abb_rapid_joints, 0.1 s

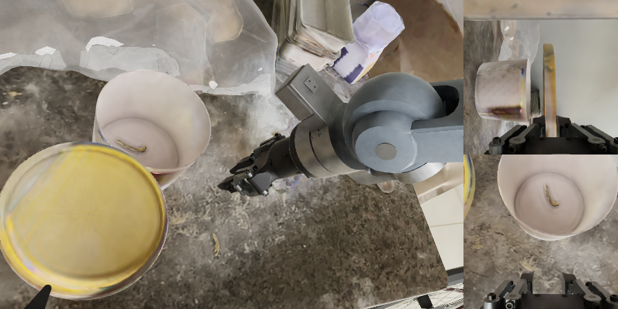R joints 85 71 -125 123 140 -23 11, 401 -102 163, 23 13 -96, 67 -74 6, 31. L joints 132 -61 -44 -131 -104 19 32, 263 163 181, 84 -54 1, 0 0 100, 14. Camera 162 200 708, 41 -46 -79, -21 -89 41
T_ROB_R: MoveAbsJ [84.8,70.7,-124.9,123.0,139.7,-23.3,11.1], vmax, fine, tool0;
T_ROB_R: g_MoveTo 31.3;
T_ROB_L: MoveAbsJ [131.6,-60.9,-44.0,-131.2,-104.4,18.7,32.0], vmax, fine, tool0;
T_ROB_L: g_MoveTo 13.9;

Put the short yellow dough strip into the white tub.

T_ROB_R: MoveAbsJ [82.9,69.8,-126.6,126.4,143.3,-18.4,15.2], vmax, fine, tool0;
T_ROB_R: g_MoveTo 32.1;
T_ROB_L: g_MoveTo 0.0;
